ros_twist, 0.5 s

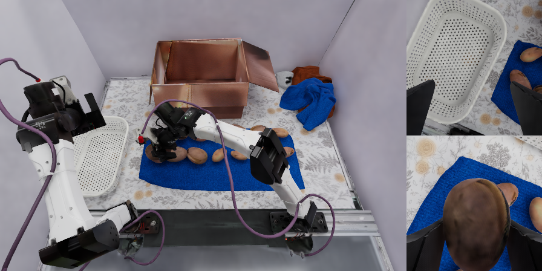R 237 209 131, -20 71 -67, 94 34 8, 63. L 249 410 304, 68 29 -68, 39 -92 0, 92. Camera -126 23 852, 51 2 -86, 0 -100 -2

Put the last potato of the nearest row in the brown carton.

right_twist: {linear: {x: 0.091, y: -0.056, z: 0.091}, angular: {x: 0.14, y: -0.02, z: -0.28}}
right_gripper: {position: 0.022}
left_twist: {linear: {x: 0.000, y: 0.000, z: 0.000}, angular: {x: 0.00, y: 0.00, z: 0.00}}
left_gripper: {position: 0.092}
